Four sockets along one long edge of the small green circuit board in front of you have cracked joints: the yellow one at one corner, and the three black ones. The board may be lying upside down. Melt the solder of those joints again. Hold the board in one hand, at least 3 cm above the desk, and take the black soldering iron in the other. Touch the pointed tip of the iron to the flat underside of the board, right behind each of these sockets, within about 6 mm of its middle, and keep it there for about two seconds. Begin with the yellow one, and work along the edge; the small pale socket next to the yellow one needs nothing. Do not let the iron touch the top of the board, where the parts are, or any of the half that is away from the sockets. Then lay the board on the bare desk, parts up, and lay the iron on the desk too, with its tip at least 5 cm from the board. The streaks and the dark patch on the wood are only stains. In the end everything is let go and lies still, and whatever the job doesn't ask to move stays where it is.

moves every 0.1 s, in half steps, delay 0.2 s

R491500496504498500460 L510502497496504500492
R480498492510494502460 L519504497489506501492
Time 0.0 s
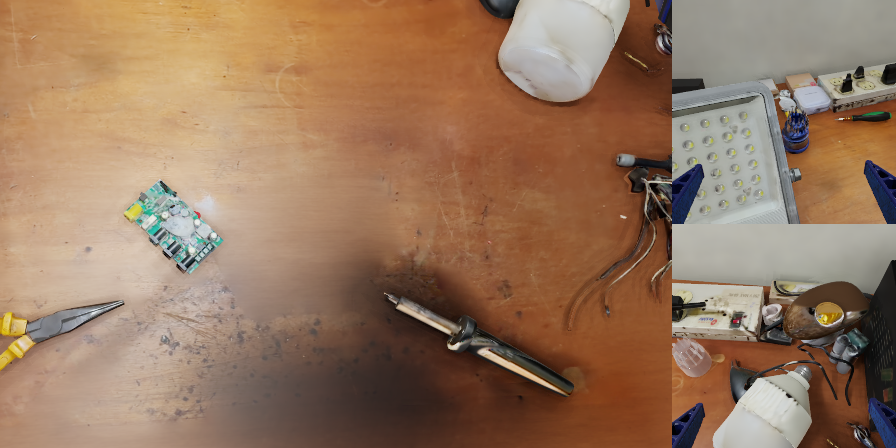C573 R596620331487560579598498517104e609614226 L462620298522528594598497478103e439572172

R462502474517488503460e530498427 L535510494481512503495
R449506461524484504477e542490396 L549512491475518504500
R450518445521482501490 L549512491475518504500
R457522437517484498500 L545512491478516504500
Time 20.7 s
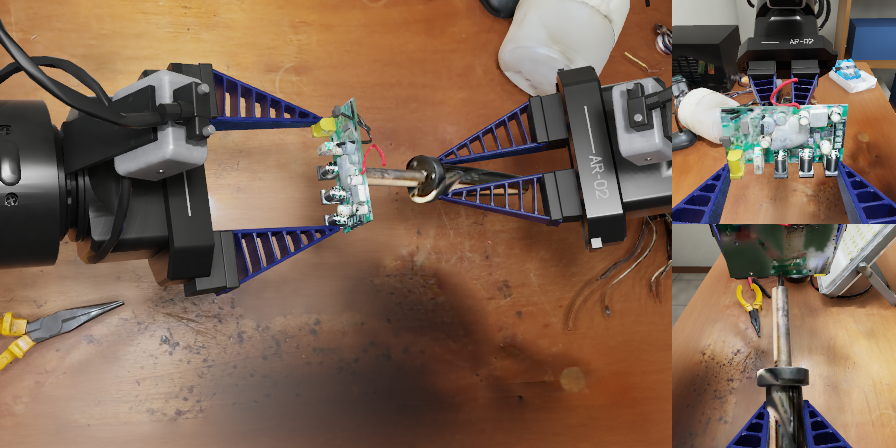C573 R547635288407536488487500599022e647558267 L527623286598517514514500401067e428558245

R496498502
R496498500
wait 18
R503500501
R507502501
R509502496
R512506492
R510506493
R507504492
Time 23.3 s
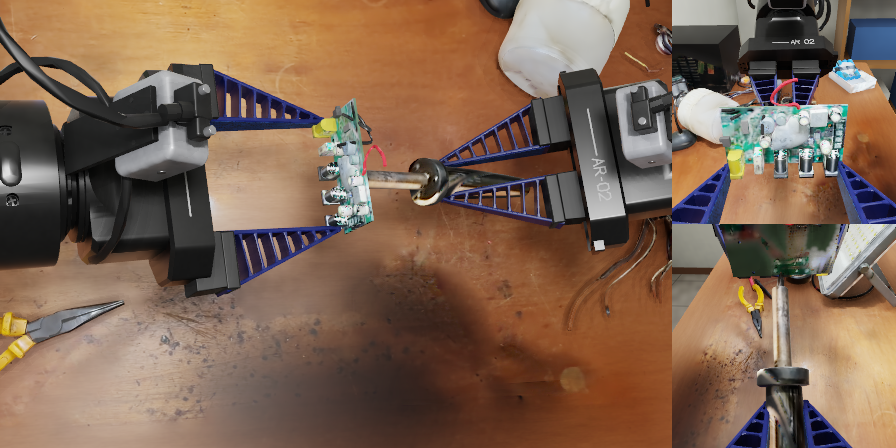C573 R547635287407535488487500599022e648558266 L527623286598517514514500401067e428558245

R506504490
R505504488
R506504490
R504504496
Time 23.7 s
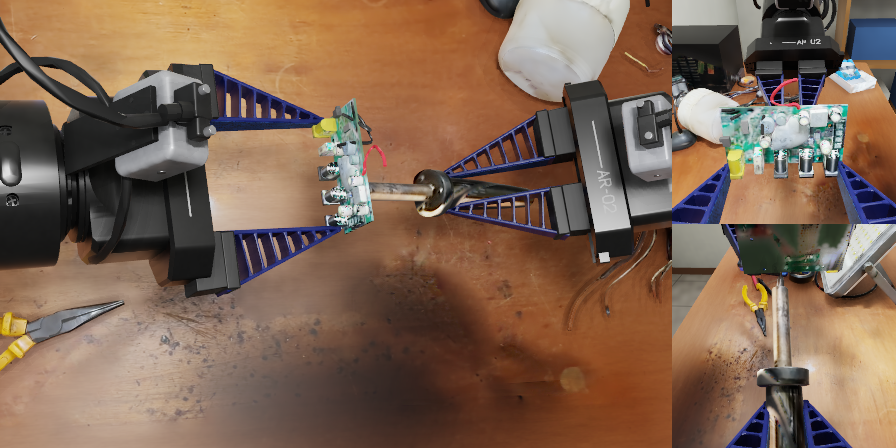C573 R548635286407535488487500599022e649558265 L527623286598517514514500401067e428558245

R504504498
R504504500
R504504500
R504504500
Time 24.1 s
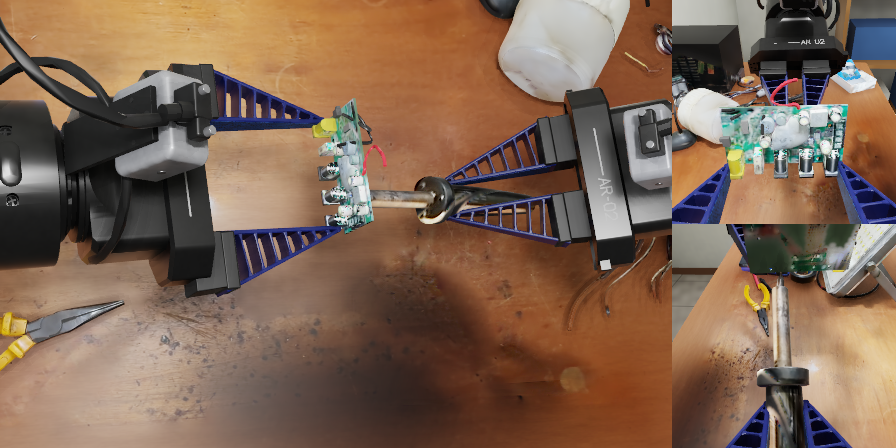C573 R548635285407535488487500599022e649558265 L527623286598517514514500401067e428558245

R504504500
R503502501
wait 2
R498498501
R495494503
R492492502
R494494501
R495496498
R495496498
R495496498
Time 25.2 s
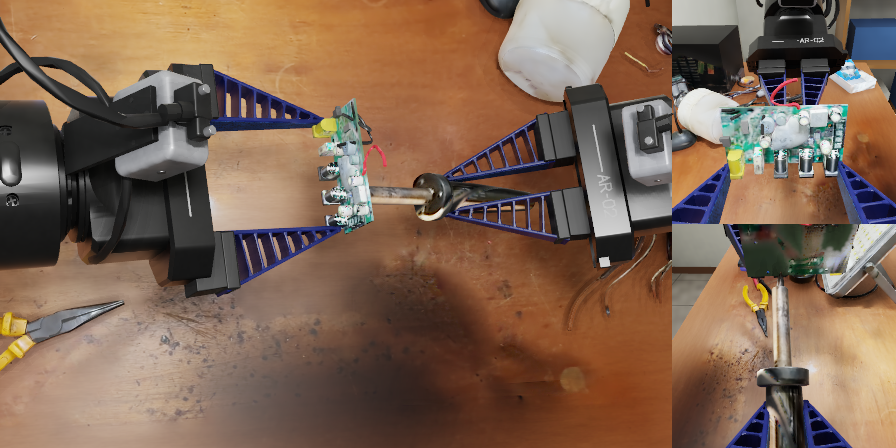C573 R548635285407536488487500599022e649557265 L527623286598517514514500401067e428558245

R496498500
R500500500
hold
hold
hold
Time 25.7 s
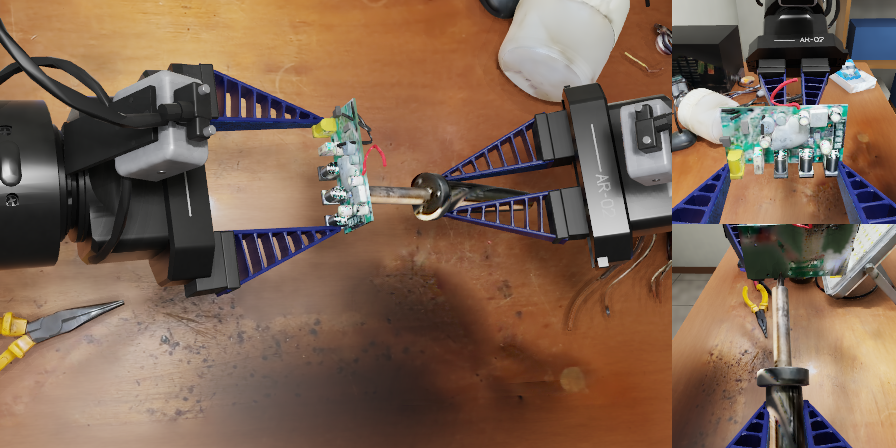C573 R547634285407536488487500599022e649557265 L527623286598517514514500401067e428558245

hold
R497498499
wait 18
R503502501
R507504501
R511506495
R512508492
R511506490
R508504489
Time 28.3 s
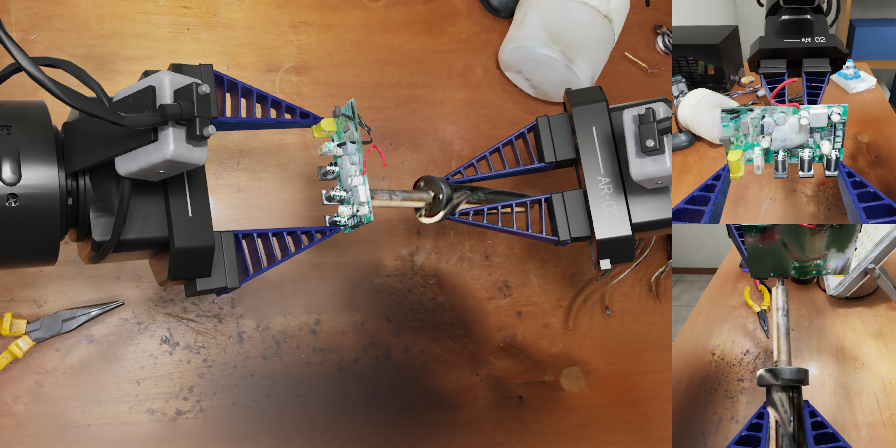C573 R548635284407535488487500599022e649557265 L527623286598517514514500401067e428558245

R508504489
R506504490
R506504490
R506504495
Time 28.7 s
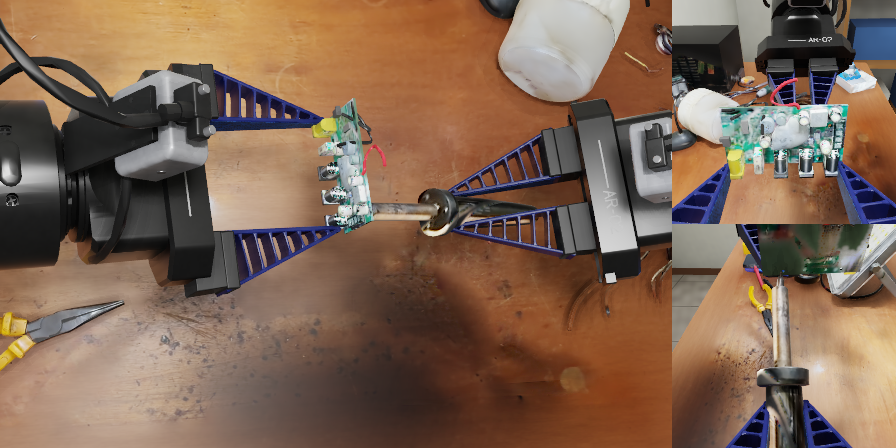C573 R548635282407535488487500599022e650557264 L527623286598517514514500401067e428558245

R505504497
R504504500
R504506500
R504506500
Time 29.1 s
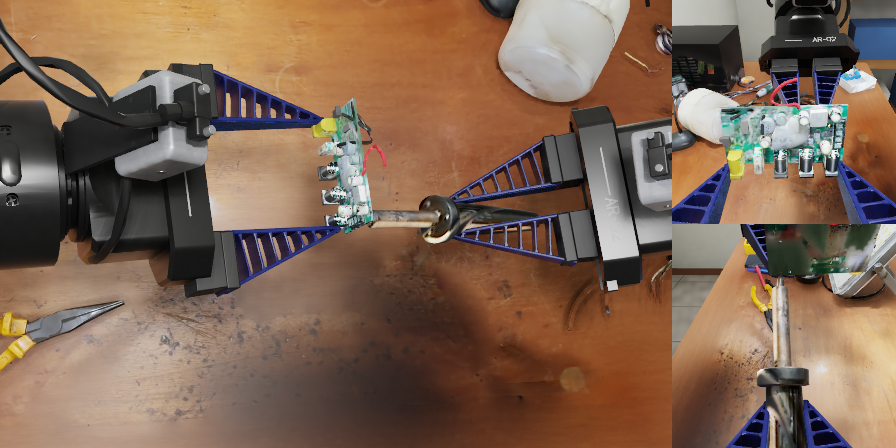C573 R549635281407535488487500599022e651557263 L527623286598517514514500401067e428558245

R504504500
R504502500
R503502501
hold
hold
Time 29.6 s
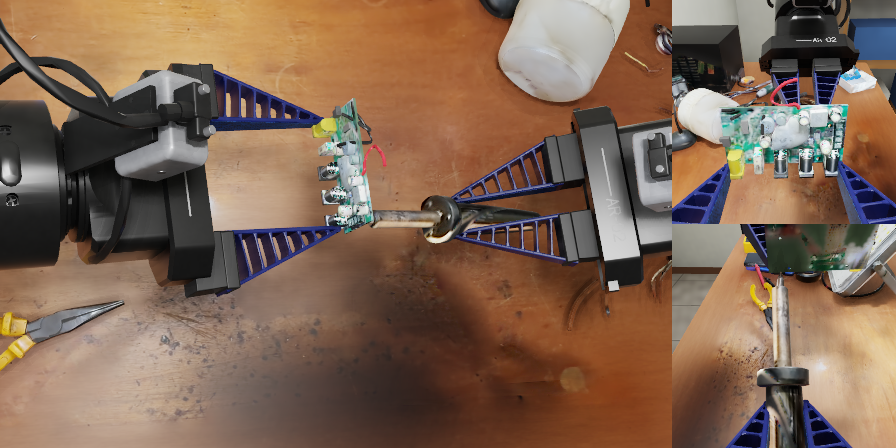C573 R549635281407535488487500599022e651557263 L527623286598517514514500401067e428558245

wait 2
R496500497
R492498497
R492496497
R493496499
R494496501
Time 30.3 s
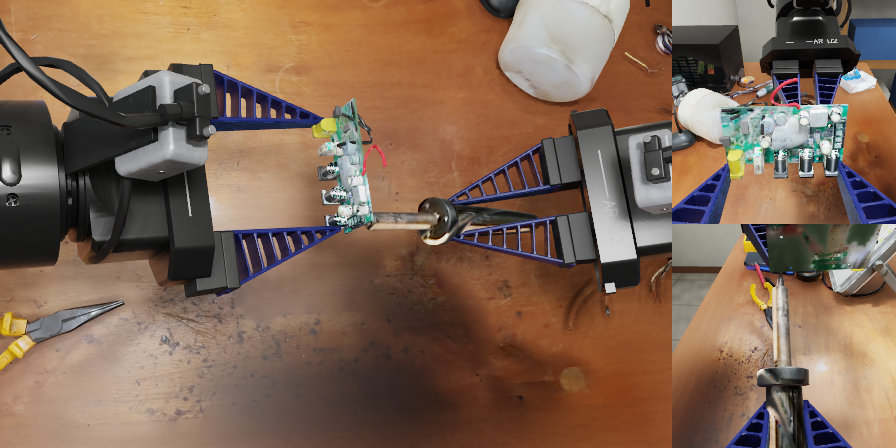C573 R548635281407536488487500599022e651557263 L527623286598517514514500401067e428558245

R493496499
R496496500
R500500500
hold
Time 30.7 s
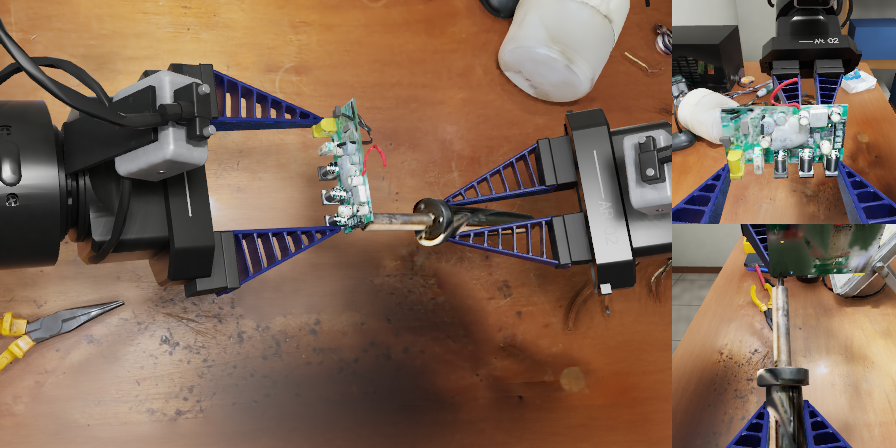C573 R548635281407536488487500599022e651557263 L527623286598517514514500401067e428558245

hold
hold
hold
R498498501
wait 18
R503500501499502498490
R507500501500504496490
R517502498499508494490 L497500499499496507490
R527506495499512489490 L496502500500492513490
R531510491498516487490 L491500500499488521490
